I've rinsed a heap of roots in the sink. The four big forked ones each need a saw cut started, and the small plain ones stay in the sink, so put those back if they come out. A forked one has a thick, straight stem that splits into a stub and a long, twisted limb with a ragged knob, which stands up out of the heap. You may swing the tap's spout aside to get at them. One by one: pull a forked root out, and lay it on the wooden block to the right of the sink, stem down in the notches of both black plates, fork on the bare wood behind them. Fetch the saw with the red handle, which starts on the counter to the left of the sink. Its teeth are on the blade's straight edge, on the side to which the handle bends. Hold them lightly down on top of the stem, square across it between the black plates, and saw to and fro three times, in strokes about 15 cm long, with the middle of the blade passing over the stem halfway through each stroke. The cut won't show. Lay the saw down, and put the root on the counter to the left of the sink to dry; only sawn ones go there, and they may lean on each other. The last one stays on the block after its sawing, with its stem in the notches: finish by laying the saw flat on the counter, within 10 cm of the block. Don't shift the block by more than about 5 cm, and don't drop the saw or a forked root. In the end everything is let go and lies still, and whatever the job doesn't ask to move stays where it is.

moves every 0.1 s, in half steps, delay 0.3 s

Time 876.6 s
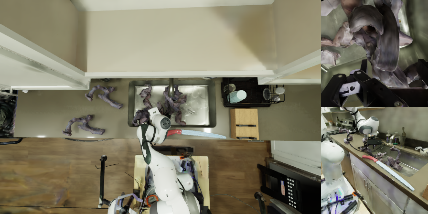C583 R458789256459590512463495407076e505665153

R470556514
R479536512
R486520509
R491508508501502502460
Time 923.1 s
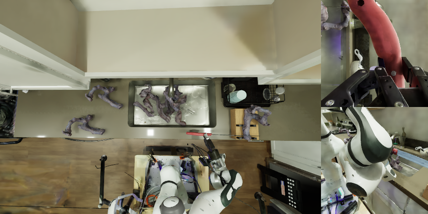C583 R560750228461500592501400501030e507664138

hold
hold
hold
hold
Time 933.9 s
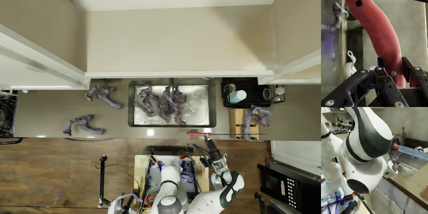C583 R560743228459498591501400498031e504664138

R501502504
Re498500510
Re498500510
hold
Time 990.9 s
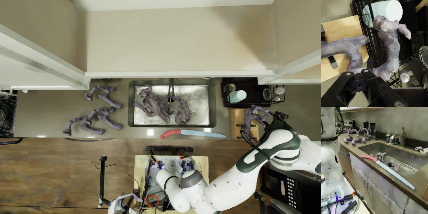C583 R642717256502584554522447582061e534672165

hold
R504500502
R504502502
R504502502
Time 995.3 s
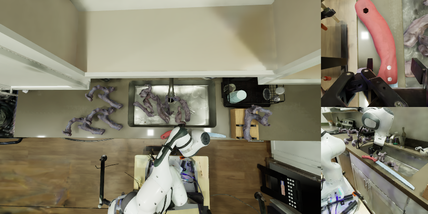C583 R514778226461592501502499600061e467675140

R493496501498506504500
R496498501
hold
hold
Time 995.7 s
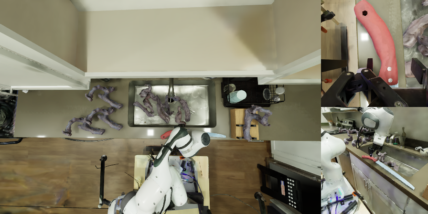C583 R513778226459591502504500600061e466676140

hold
hold
hold
R498516501
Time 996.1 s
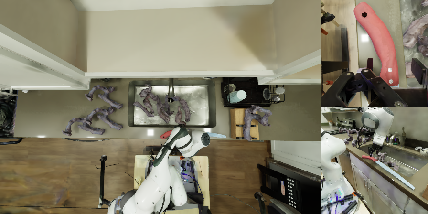C583 R513778226459591502506500600061e465677141

R498530501
R500540503
R504546502
R507542505
R507538505
R507532505
R508532504
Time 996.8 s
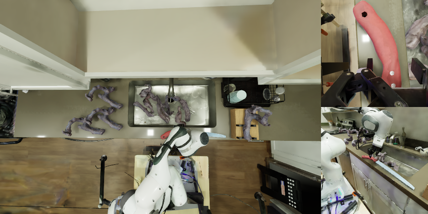C583 R512782226459591501506501600061e465676142

R508530504
R508530504
R508524504
R508520504504496499500
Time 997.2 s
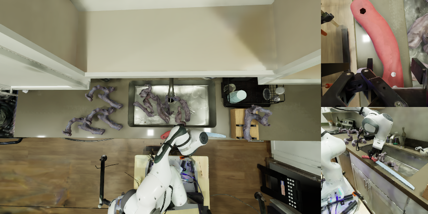C583 R512785226458591501507502600061e467675143

R507514502504496499500
R507512502506496498500
R507512502506496498500
R507512502506496498500
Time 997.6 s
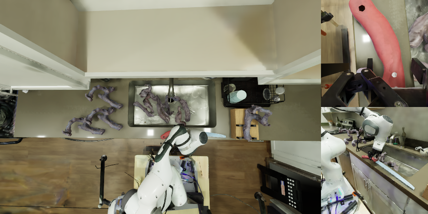C583 R512787226458591501508502600061e468675144

R504510502
R501506502
hold
hold
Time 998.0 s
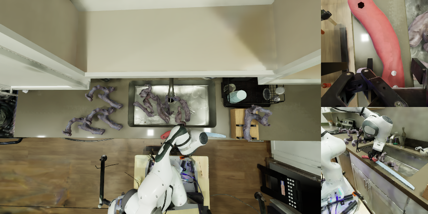C583 R513788226459591503507500600061e468675144

hold
hold
R497498500500500500460
R500498500500500500460
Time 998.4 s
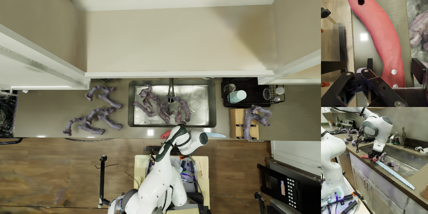C583 R513789226459591503506500600061e468674144

R500498500500502500460
R502498499500502500460
R502498499498502501461
R502500499498502501471
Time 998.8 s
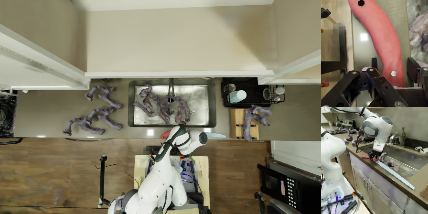C583 R513789227459591503506499600044e468674144

R502500499498500501471
R502500499498500501471
hold
hold
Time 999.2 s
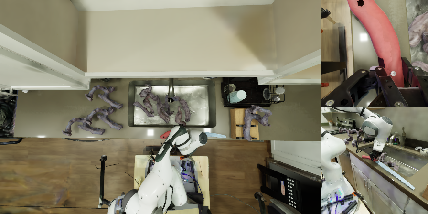C583 R513789227459591503506499600030e468674144

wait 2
R502450499510500500490
R504402499522500498490
R503358500533498496490
R499332498539496494490
R497322497542494491490
R496320495542494489490
R512332496548494489490
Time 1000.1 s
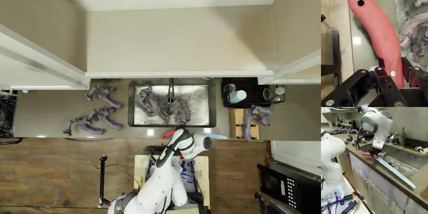C583 R514777228456589512509490599030e465676138

R526344494551492489490
R546380493554492490490
R560408495553492493490
R573444497552492494490
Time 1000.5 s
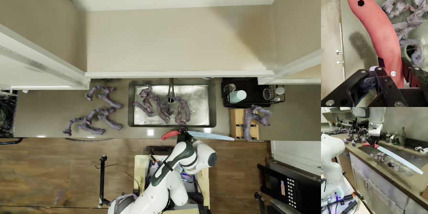C583 R517753228459585532509469595030e457684126

R585468503553494495490
R568484507542496497490
R570490510540496498490
R577490512543496496490
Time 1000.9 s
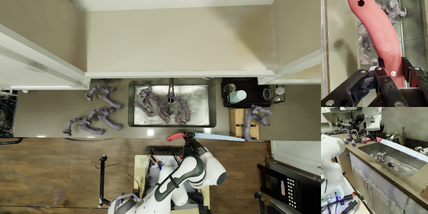C583 R526741227461576551505446584030e456687122

R567488512537498495490e536466525
R576490510543498496490e548460528
R581490511547498495490
R584490511555498494490
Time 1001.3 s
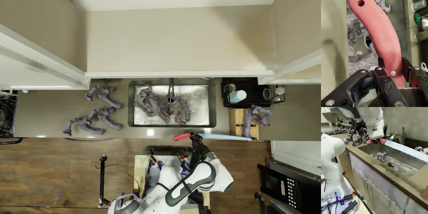C583 R537741226460566564504432573030e461682123

R583490510560498495490
R571492511560498495490
R561492512562498493490
R544490513563496495490
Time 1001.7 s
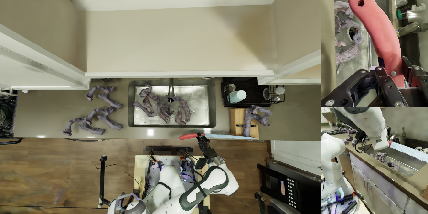C583 R548742226461551577503418557030e469676127

R531484513563494495490
R526486513563494495490
R526488513565496494490
R520498512549496496490
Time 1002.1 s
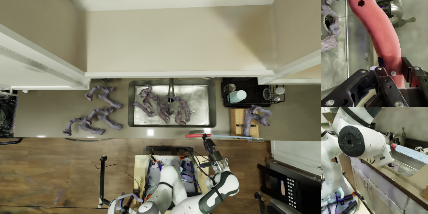C583 R558743226462528588502405532030e483669129

R516506513532498497490
R511504514519498498490
R509492514515498496490
R507486512512498498490
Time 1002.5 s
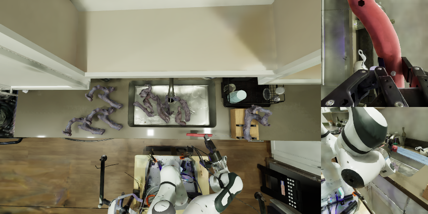C583 R560746226461506592502400508030e498665133

R506488511510498500490
R504492512510498500490
R504494512510498502490
R504492512508498504490
